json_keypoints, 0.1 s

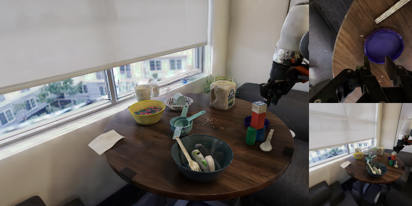R 484 -166 105, 18 -12 -98, 50 87 -1, 30. Camera 292 604 423, 69 -61 -39, -69 -72 -9
{"arm": {"points": [462.9, -152.2, 222.2, 472.0, -188.0, 105.3, 497.0, -144.1, 104.7]}}

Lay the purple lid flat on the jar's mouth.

{"arm": {"points": [467.9, -164.5, 209.6, 476.9, -198.0, 92.0, 501.4, -154.3, 92.1]}}
